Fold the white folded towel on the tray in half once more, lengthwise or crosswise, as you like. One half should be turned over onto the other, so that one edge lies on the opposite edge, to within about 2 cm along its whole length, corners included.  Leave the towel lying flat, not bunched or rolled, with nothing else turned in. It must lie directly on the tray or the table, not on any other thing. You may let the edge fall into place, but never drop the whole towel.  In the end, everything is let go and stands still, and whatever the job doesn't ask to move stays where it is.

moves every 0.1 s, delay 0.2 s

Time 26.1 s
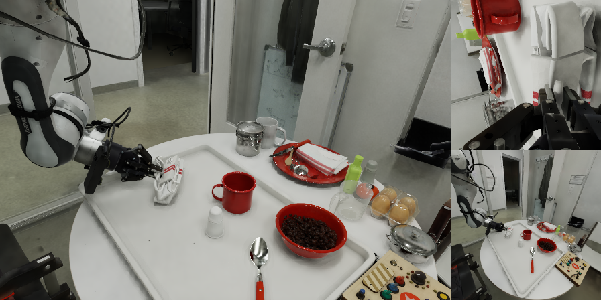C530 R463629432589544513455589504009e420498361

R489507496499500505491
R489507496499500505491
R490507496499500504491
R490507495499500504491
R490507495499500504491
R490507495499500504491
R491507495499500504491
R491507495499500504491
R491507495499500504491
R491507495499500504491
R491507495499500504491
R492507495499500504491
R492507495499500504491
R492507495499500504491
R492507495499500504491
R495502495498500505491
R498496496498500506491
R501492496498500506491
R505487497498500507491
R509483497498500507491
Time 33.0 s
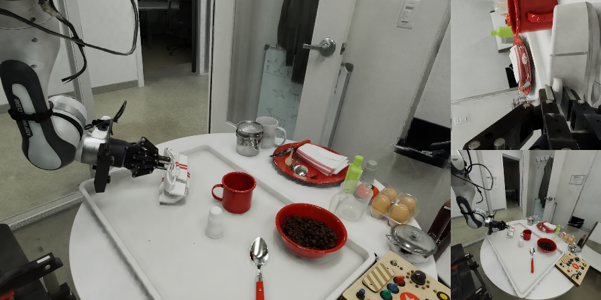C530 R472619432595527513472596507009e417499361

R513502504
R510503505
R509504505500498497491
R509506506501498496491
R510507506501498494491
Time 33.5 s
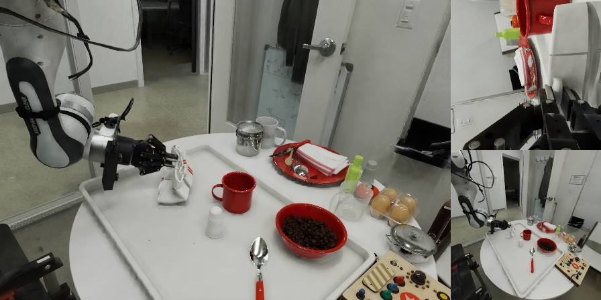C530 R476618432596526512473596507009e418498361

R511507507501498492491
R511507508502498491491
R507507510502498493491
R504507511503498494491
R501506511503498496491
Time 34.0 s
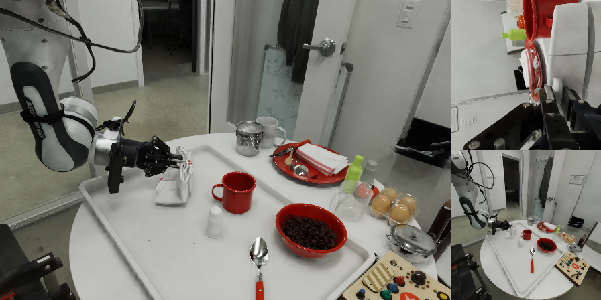C530 R480618431597521512479598505009e418500362

R501506511503498496491
R501505510503498497491
R501505509503498497491
R501506507503499498491
R500505505
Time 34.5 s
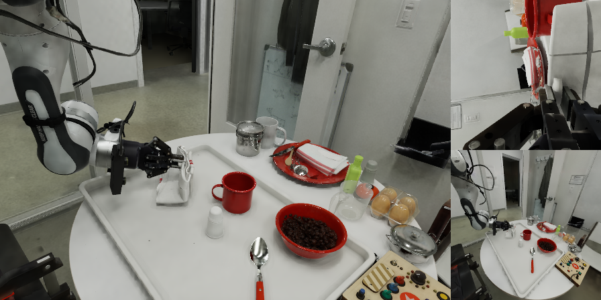C530 R480618432597518514481598506009e418503362

R500503503
hold
hold
hold
hold
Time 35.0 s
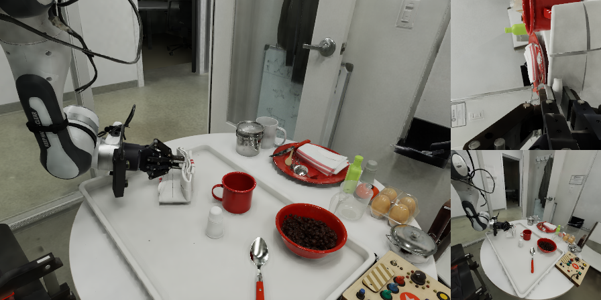C530 R480620434598517514482598508009e418506363

hold
R500499498
R500499498
R500499498
R500499498
R500499498
R497499498499500499491
R494500497
R493500497
R493500497
R495500497
R497500497
R498500496
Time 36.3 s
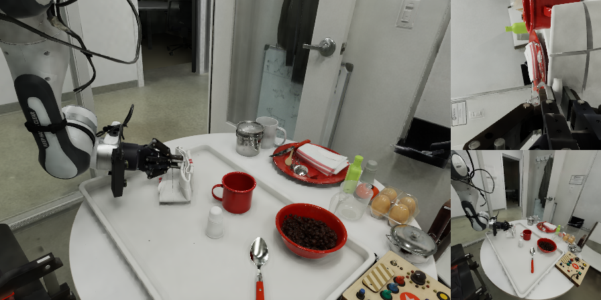C530 R479620434598516515483598508009e417506363

R498500497
R498500497
R499500498
hold
hold
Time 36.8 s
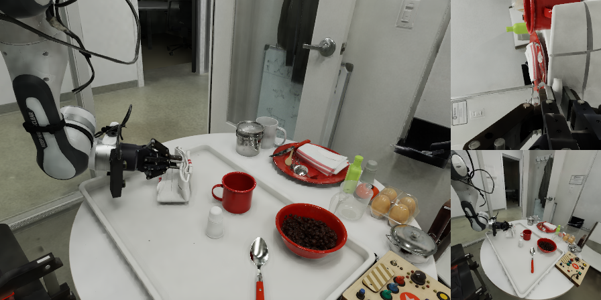C530 R478619434598516515483598507009e417506363

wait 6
R497501500
R495503500
R492504500500500501491
R493504500
R495504500
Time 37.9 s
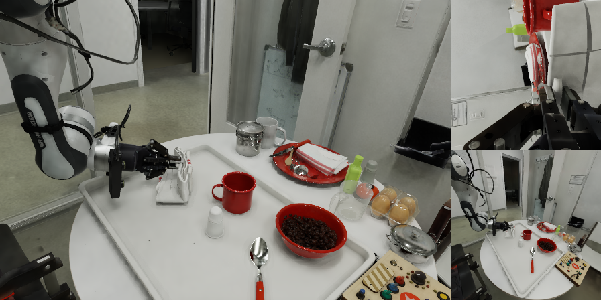C530 R478620433598516514483598508009e417506363

R498503500
R499503500
R500503500
R500503500
R500503500
R500503500
R500502500
R500502500
hold
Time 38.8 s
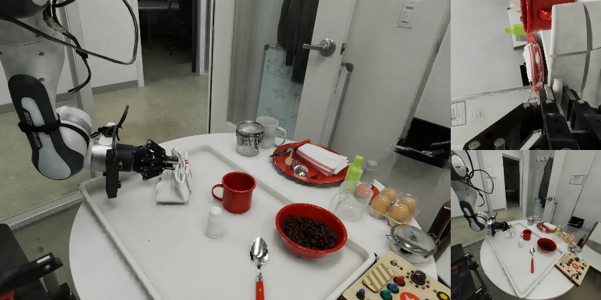C530 R476620433598517514482598507009e416506363

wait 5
R498501501
R495502500
R493503500
R494502500
R496502500
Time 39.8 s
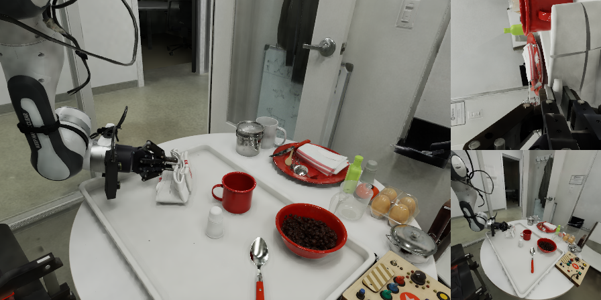C530 R475621433598517514482598507009e416506363

R498501500
hold
hold
hold
R499499502
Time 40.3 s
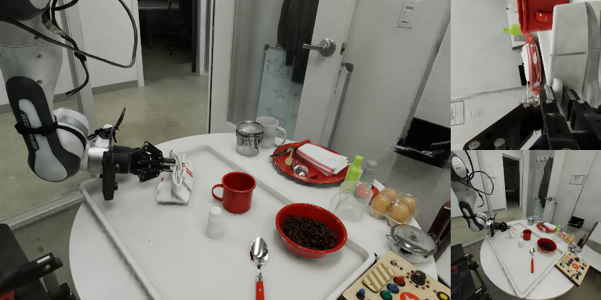C530 R474622432598517514482598507009e416506363

R499499501
R499499501
hold
hold
hold
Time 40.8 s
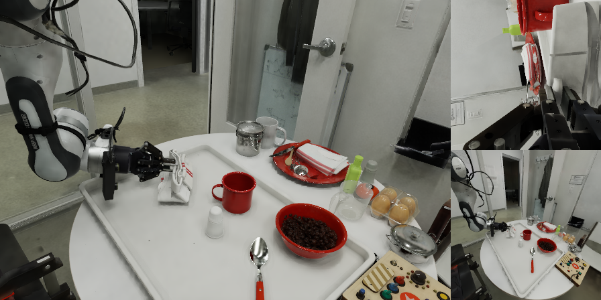C530 R474622433598517514482598508009e416506363

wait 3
R506496501
R511493502
R515493502
R516494502
R513496502
R508498502
R505500502499498503491
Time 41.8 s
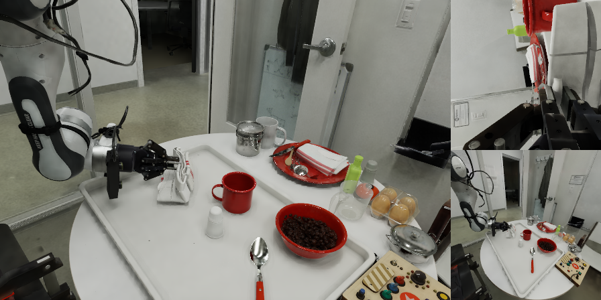C530 R477620433598515513484598508009e416507363

R500501502499498503491
R497502502499498502491
R496502502
R493503501
R490504501
R490504500
R492503500
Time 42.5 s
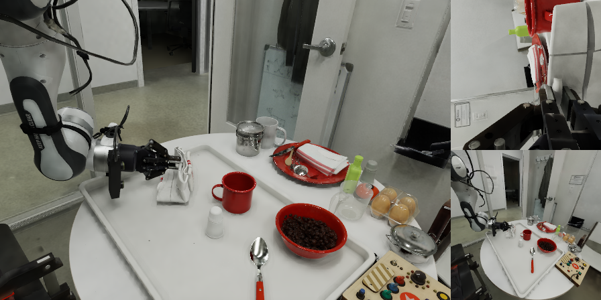C530 R478619433598514513485598508009e416507363

R495502499
R498502499
R499502498
R499502498
R499502498
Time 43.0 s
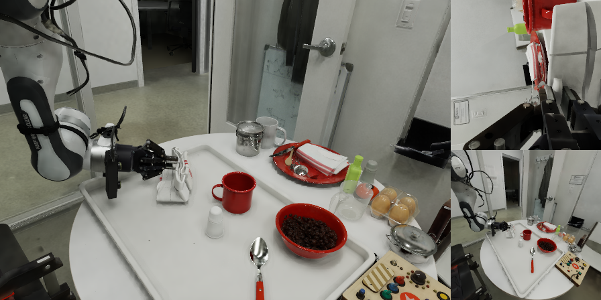C530 R476620433598515514484598508009e415507363

R499501498
R500501498
R501500498
R502500499
R502499500
R501498501
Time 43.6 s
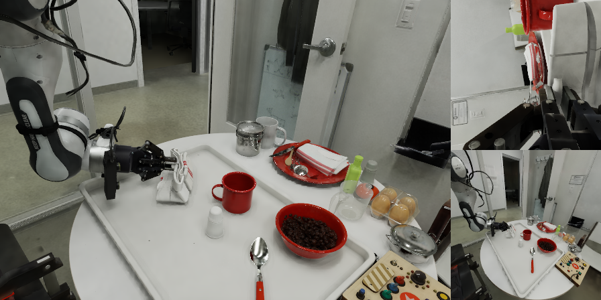C530 R475621433598515514483598508009e415507363

R500498501
R499498501
R499498501
R499498501
R500498501
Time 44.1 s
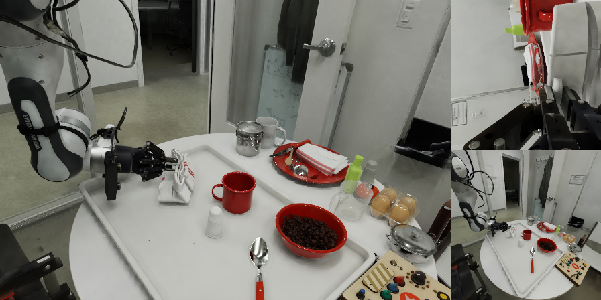C530 R476621433598516514483598507009e416507363

hold
hold
hold
hold
hold
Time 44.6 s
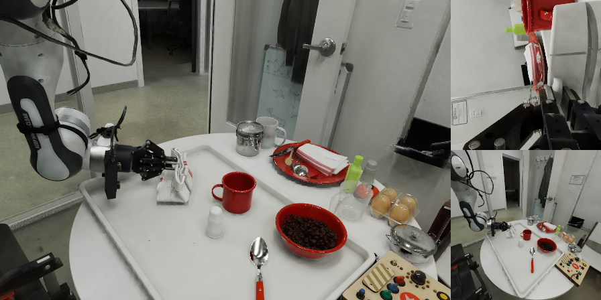C530 R476620433598516514483598508009e416506363

hold
R499498500
R498495500
R498495500
R498496500
R498498500
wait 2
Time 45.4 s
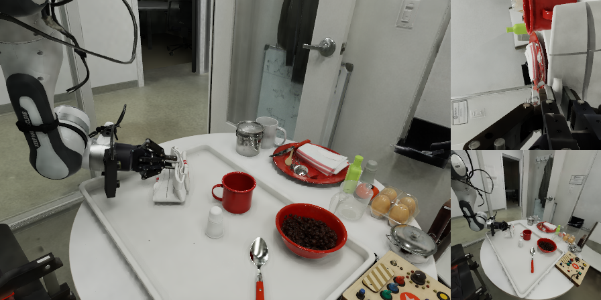C530 R475619433598516515483598508009e416505363

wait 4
R497501500
R495502500
R492504499
R492504499
R495503499
R497502498
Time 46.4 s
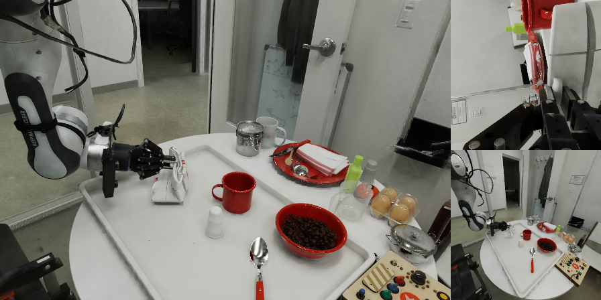C530 R473620433597517515482598507009e416505363

R499502498
R499502498
R500502498
R500502498
R500502498
hold
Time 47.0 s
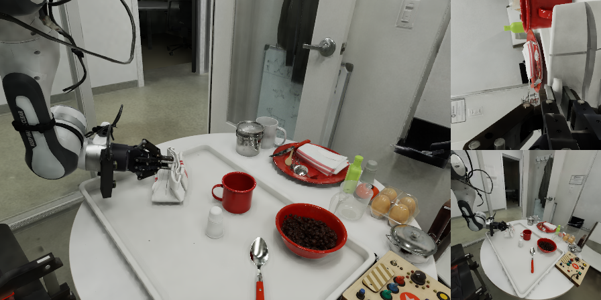C530 R473620433597517515482598507009e415505363

hold
hold
R502500502
R502499503
R501499503
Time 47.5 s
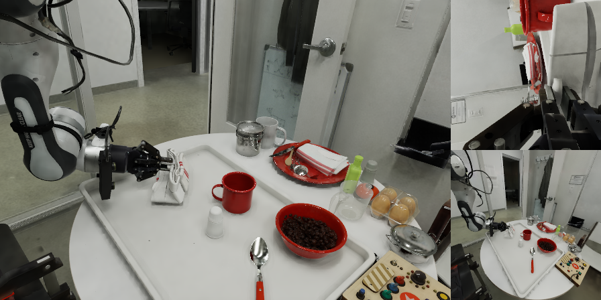C530 R472620432598516515483598507009e415505363

R500500502
hold
hold
hold
hold
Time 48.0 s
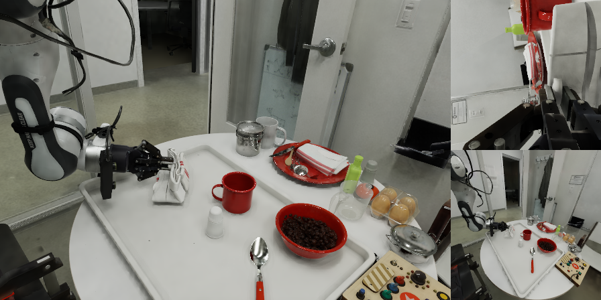C530 R473620432598516515483598507009e415506363

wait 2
R500500500501500499540
R500500500501500499540
R500500500501500499540
R500500500501500500540
R500500500501500500532
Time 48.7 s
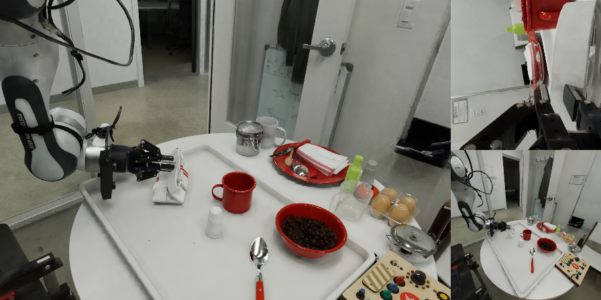C530 R473620432598515515484598507028e415506363

R500500500500500500523
R500500500500500500515
R500500500500500500506
hold
hold
